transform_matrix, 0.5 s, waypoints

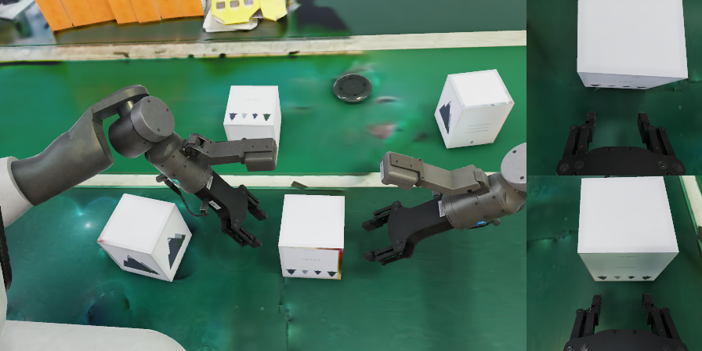R 372 -283 61, 1 72 -69, 100 -2 -1, 49. L 387 -94 61, -10 -56 -82, -99 4 10, 50. Camera 7 -198 703, 60 13 -79, 10 -99 -8
right matrix: 0.027 1.000 0.008 0.372 0.690 -0.024 0.724 -0.283 0.723 -0.014 -0.690 0.061; gripper: 0.049
left matrix: 0.023 -0.995 -0.099 0.387 -0.828 0.037 -0.559 -0.094 0.560 0.095 -0.823 0.061; gripper: 0.050

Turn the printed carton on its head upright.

right matrix: 0.033 0.999 0.014 0.371 0.695 -0.033 0.718 -0.259 0.718 -0.014 -0.695 0.063
left matrix: 0.023 -0.995 -0.099 0.384 -0.828 0.036 -0.559 -0.122 0.560 0.095 -0.823 0.061; gripper: 0.049
